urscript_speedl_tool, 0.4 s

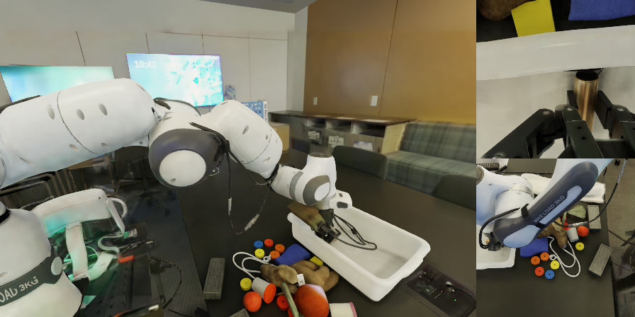R 285 528 590, 10 99 3, -40 1 92, 22. Camera 553, -2 30 95, 100 5 0

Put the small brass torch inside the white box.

speedl(in_tool([-0.001, 0.001, 0.000, 0.00, 0.00, 0.00]), a=5)
rq_move(255)
